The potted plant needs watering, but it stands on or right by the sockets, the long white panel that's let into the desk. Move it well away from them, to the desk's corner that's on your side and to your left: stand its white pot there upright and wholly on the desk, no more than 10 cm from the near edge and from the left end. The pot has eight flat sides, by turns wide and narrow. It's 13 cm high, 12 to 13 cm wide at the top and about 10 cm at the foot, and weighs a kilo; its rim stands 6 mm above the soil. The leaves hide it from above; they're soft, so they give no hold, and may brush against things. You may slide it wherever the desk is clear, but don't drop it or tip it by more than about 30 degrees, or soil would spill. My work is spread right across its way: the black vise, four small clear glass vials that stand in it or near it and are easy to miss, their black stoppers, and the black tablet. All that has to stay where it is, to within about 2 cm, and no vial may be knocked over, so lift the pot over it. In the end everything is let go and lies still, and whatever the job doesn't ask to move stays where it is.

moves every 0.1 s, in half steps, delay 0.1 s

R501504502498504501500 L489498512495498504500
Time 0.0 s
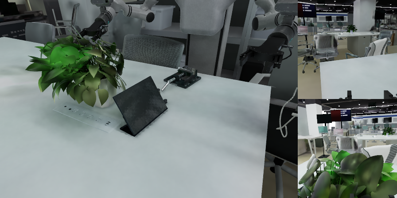C531 R435544451476527407403499525064e499535555 L570545370429527435432501574065e627536477

R504508502494508502500 L478494526494498508500
R508520504490514503500 L454492554489496517500
R514528504485520504500e570518512 L437488571481494524500e503514600
R519536507480528504500e589518509 L421490590482494528500e541504599
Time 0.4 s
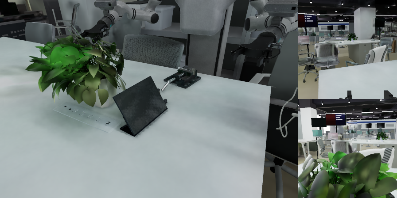C531 R436547451466520408406496534064e507537556 L559542380428512432432503573065e625538487

R514540514478534505500 L434492592482490528500
R518546516482532497500 L442502574496498511500
R521548522486528493500 L436512564512506498500
R527548532504520486500 L432494549508516485500e641442350
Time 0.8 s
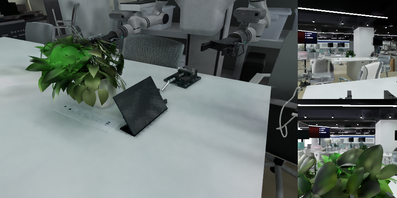C531 R440553453448507415414496551064e518539561 L543541397427503432432498573065e635535491

R525538523507512484500 L470506523505512478500e646416310
R524534529515508487500e481488552 L477532519516516463500e595372274
R537534534527504482500 L464536525524522457500e526350282
R552544537535500476500 L441512536521528459500
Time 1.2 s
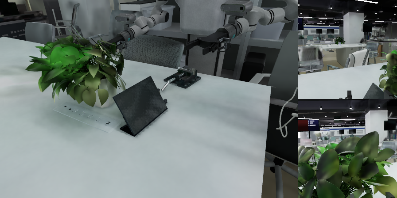C531 R449561457446523419417502556064e514536570 L534544405421524444443502582065e648517461

R541542546539500481500e408462543 L437504534519526460500
R546538540536498480500e432472513 L434502537519526463500
R544532528527498480500 L439496533517526470500
R536526522524498485500 L445496528517522473500
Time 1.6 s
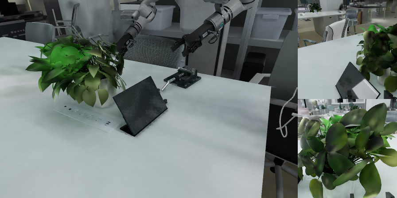C531 R458569466451550428417500556064e499531577 L521548414422552465460501592065e636489435

R527518514518498490500 L460494518510514481500
R519510507509498492500 L469486513505510491500
R508504504 L487496506503504495500
L496494498
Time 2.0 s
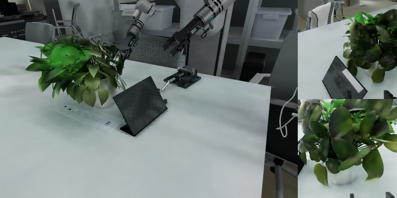C531 R462572468455559433417501556064e495529575 L515547417425562475467499595065e624473431

hold
hold
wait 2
R494496487502498499500
R485492473
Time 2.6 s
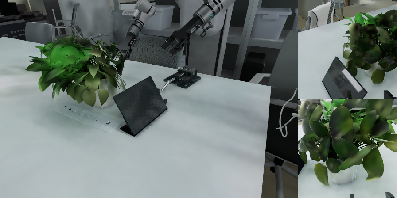C531 R462572467456560433417501555064e492528573 L516547417426562475467499594065e624472431

R465480449502496496489
R455478431503494495489
R444466414503492495482
R443466407504492492488
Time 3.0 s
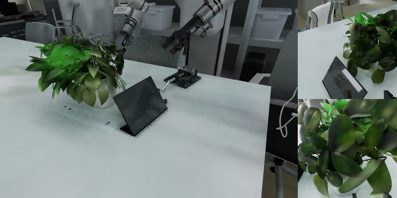C531 R454569454461563433415503552050e481523561 L516547417426562474467499594065e624472431

R437468404501492492485
R440476404501492492490
R447486419502494493491
R458492428500494494495
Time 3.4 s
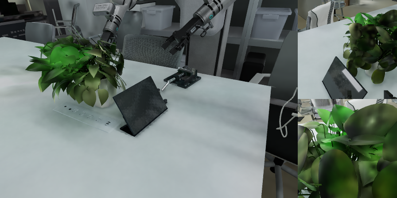C531 R442565436469567433412506547034e471513546 L516547417426562474467499594065e624472431

R473500452500496494500
R483500467
R491500484
R500500494
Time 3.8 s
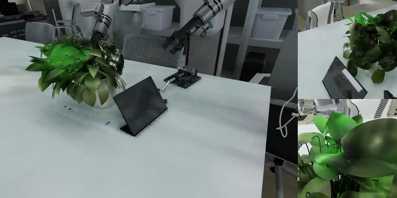C531 R437565429471568432411508546032e469508537 L516547417426562474467499594065e624472431

R504504499
R503504500
hold
hold
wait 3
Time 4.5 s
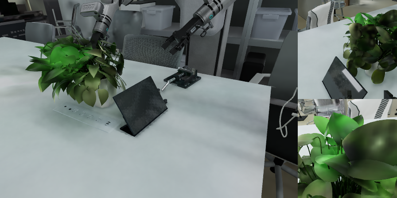C531 R437565429472568432411508545032e469508537 L516547417426562474467499594065e624472431

hold
R500512500
R500522500
R501520502
R500516500
R500514500
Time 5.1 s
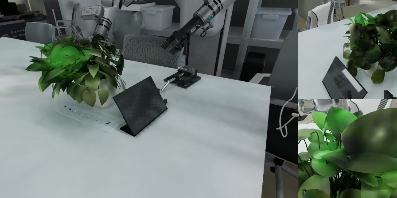C531 R437569429472568432411509546032e470510537 L516547417426562474467499594065e624472431

R501514502
R500514500500500500495
R497516500500500500495
R498510501
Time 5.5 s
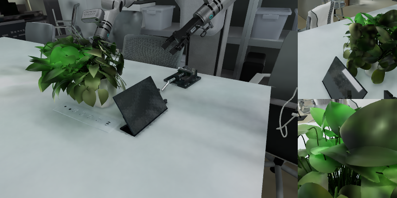C531 R437571429472568432411509546028e471511536 L516547417426562474467499594065e624472431

R500506500502500499472
R502506499502500499473
R500506497502500499485
R499504496
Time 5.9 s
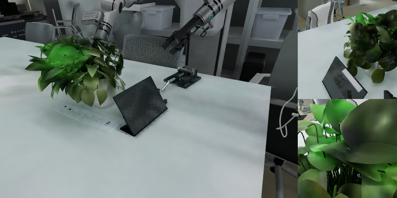C531 R437572428472568432411509546004e471511536 L516547417426562474467499594065e624472431

R502504499
R503502500
R503502500
R503504500
R503504500
R503502500
R503502500
R503502500
R503502500
R503502500
R503502500
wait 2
R506498508 L495504504502498499500
R510496515500504500497 L491506508503494497500
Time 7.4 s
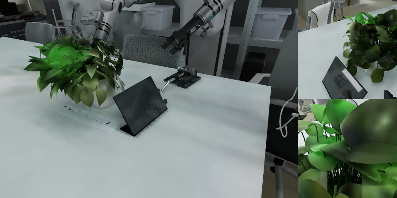C531 R438572428472568432411509546004e471511536 L515547416426562474466500594065e622472431

R514496530498510501497 L481512518506490495493
R518494540500512503497 L473514527509488492493
R532496551500512503497 L463518536512484490488
R540496557500516503497 L460522539514480486491
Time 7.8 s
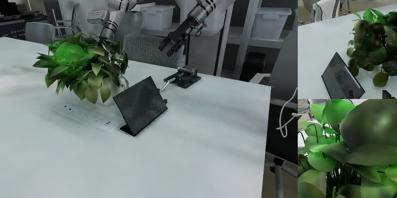C531 R444572436467569435415509553005e474516542 L511550419433568470456496590056e612472432

R554496562500520503497 L456526547516478484487
R567496564498520501497 L453526550516478484490e401512528
R580496558498518501497 L452528551516478484486e403516537
R582496551498520501497 L453532553518476485490
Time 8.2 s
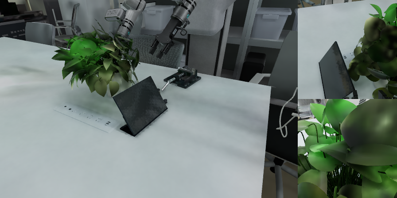C531 R457572449458569441424508564004e483526548 L503555427447578467440493580040e594473437

R575496539498516501497 L453542553514482488491
R564496530497514500497 L450550552509488492495
R542496519497510500497 L462550542506496495500
R529496510497506500497e506502492 L472540532
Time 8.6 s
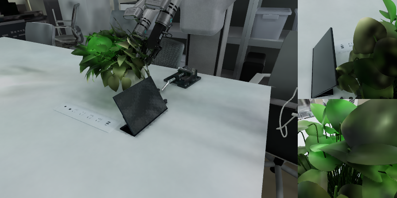C531 R471572456452569446431508572004e492532548 L493564434455583468432491572031e580478446

R511496504e488492492 L486536517
R500494500 L495534509
R496496498 L501530504
R495498497 L503528503
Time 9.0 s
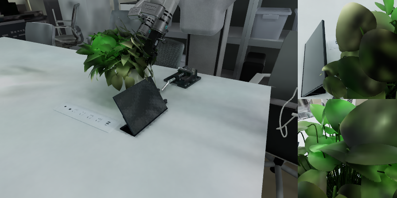C531 R473572457451569446432509573005e492532547 L491570436455583468432491573031e576482449

R495498497e482490494 L501522504
R493498498e479488494 L501516504
R493498498 L501512502502500499469
R494498500 L503514503502500499470
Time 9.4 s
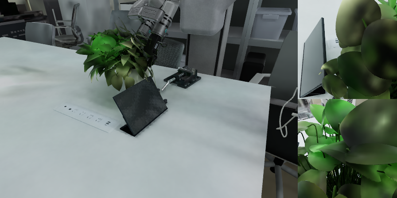C531 R473572457451568446432509573005e490531546 L491572436454583468432491573018e576484450

R496498498 L503514503502498499482
R496498498 L500510503
Re489492496 L501510504
R500500500 L500500500500500500500
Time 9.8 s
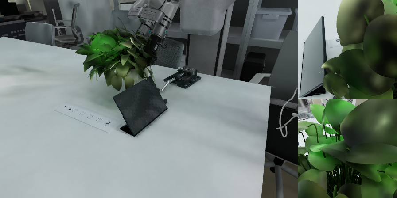C531 R473572457451568445432509573005e490531546 L491573436455583468432491573004e576485450

L500500500
hold
hold
hold
hold
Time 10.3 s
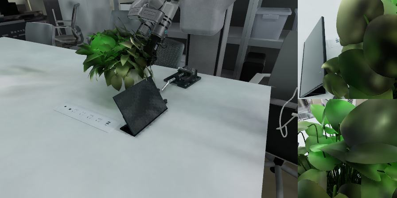C531 R473572457451568445432509573005e489530546 L491573436455583468432491573004e576485450

hold
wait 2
R500488500 L501490502
R502478499 L500478500
R500454494 L502454496
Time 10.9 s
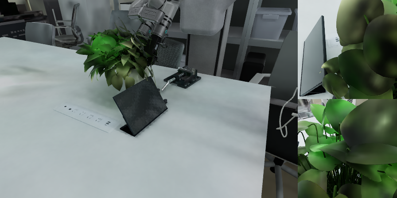C531 R474572458452570447432509573004e488529544 L492572437456584469432491573004e576483449

R498430488 L499432490498498501497
R506414482496496501497 L507414484497494503497
R515406477496494501497e484472440 L519408482497492503497
R538418461494490502497 L544420468497490503497
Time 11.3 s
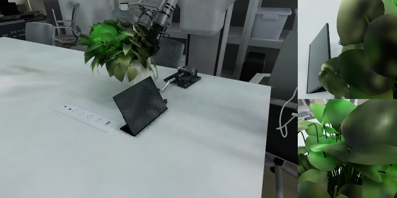C531 R476558456454570446430509571004e488527536 L495558436457584467430491571004e580475446

R556434448495484504497 L565436459497486503497
R570458441496482501497 L582460455498482501497e562484461
R577472436496480501497 L587474451498480501497e563496463
R580484433496480501497 L591488450498478501497
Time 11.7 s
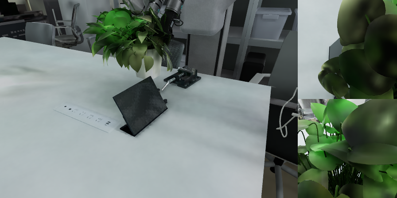C531 R490550446461570440421508561004e489522524 L511550428461584462422491561004e590469439

R580488430496478501497e517476452 L591490450497478500497
R580488430494478500497e513470453 L591492450497478500497
R578486432496478501497 L588490449498478501497
R580486433496480501497 L589492451497480503497
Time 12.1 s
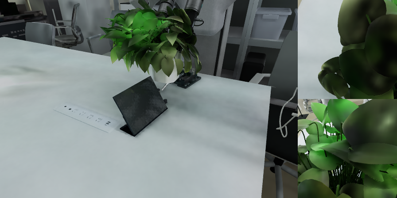C531 R507550433471570434413509548004e494518515 L531550419468584456413492548004e604468434

R584490435496480501497 L592494451498480501497e574504485
R587496445496484498497e529470457 L593502458498484501497e579508488
R591500453496488498497e534466456 L597508466498486501497
R593504458496488501497 L599512469497488500497
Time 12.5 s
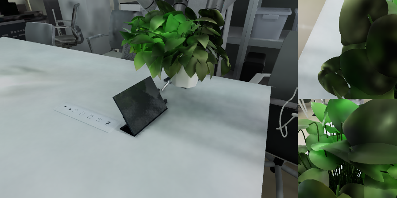C531 R525552423480570432408509537004e501514507 L551552412473584453408491537004e619468432

R594504460494490502497 L598510470497488500497
R587518466496490501497 L590524477497490500497
R578528471496490501497e540480477 L580536480498492501497
R551542483496494501497e522484486 L553550489498494501497
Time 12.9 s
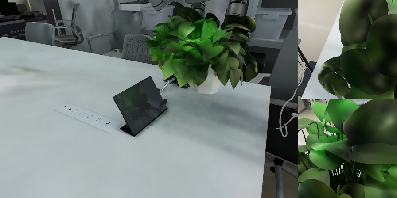C531 R543558418484570430405510531004e511512502 L569557408476584451405492531004e633470433

R531550490496496501497 L533558496
R513544494 L513552497
R506538495 L506544498
R499520490e497484490 L500526494
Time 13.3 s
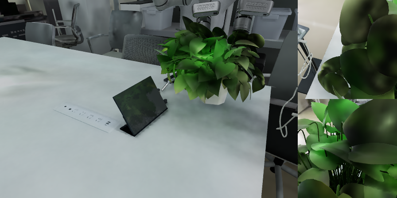C531 R547569418485569429405509529004e513511501 L574568408477584450405491529004e638477434

R499508493e494474484 L499516496
R494498490 L495508494
R495498488 L495504491
R499500490 L498506494
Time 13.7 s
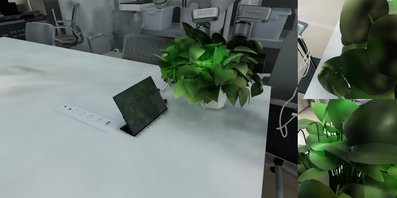C531 R548572418485569429405509529004e513509500 L574572408477584450405491529004e638480434

R498500491e498476486 L498506494
R499498493e497476487 L499504496
R498496494
R499498496
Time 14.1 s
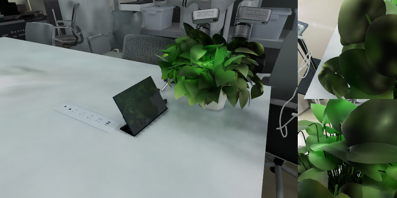C531 R548572417485568428405510529004e513507498 L574572408477583450405491529004e638481434

R497498497
R497498497
R497498497
R497498497
R499498498
R499498498
hold
R500496500500500500514
R501492502500500500508
R500486503500500500516
R505482503500498500510e496468485
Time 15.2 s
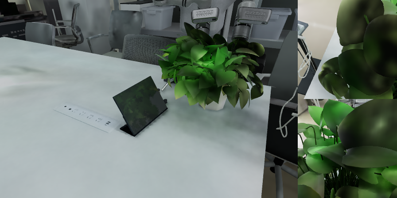C531 R547571417485568428405510530015e512505498 L574573408477583449405491529004e638481434

R504468502500498500515e495456478 L503496500500502500497
R504452499498498501509 L508494501500506500497
R486440499498500501510 L520494502500512500497
R473434502500498500506 L528494500498514501497
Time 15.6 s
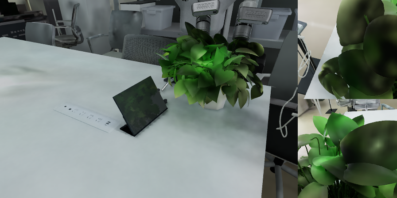C531 R546563418485568428405510529031e509498496 L575572409475584452406491534004e641479435

R444428505500502500510 L538494499497518500497
R425428511500508500508 L544494500497524500497
R403450521501516502508e438466513 L551494502498526501497
R394468529501520502505 L555494501497526500497
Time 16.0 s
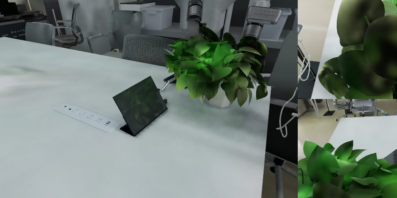C531 R532549420482568429406510534042e498492497 L583572411466584457414490550004e652472440

R391478532500522500506 L558494504497528500497
R392478530500522500500 L559494505499528498497
R410482526500518500500 L571496516499528498497
R427486522500516500500 L574494526497528500497e550464560
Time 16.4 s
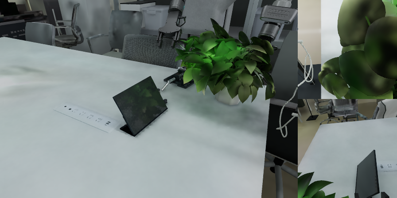C531 R511545426471568433413510548047e488489501 L594572413457583465427491567004e663463450

R452492517500510500500 L582498538499526498497
R471494512500506500500 L584500544502522499497
R490498506 L581500547502514499497
L577502548502508499497
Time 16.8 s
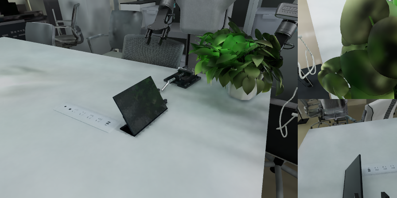C531 R503543428467568434415509552047e483488504 L609571421452583471439492579004e672459462

L563504544503506497497
L552504537
L532498523500502500497
L523500515
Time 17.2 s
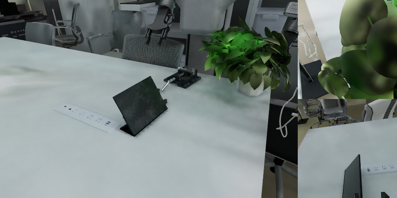C531 R504544428467568434415509552047e483488504 L619571428451583474442492581004e676457471

L509500508
L502500506
hold
hold
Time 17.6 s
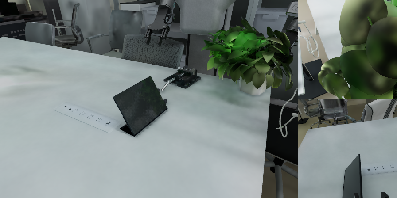C531 R504544428467568434415510552047e483488504 L621571429451583473442492581004e677457473

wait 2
L498498501501502502514
L501496502501502502508
L503490500500500500516
L507484499500500497510
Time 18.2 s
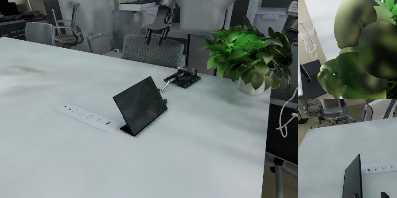C531 R504544428467568434415510552047e483488504 L620570430450583474443491581015e676455473

L507470499500500497515
L506458498499500498509
L511444491502500499509
L519434482502498499505
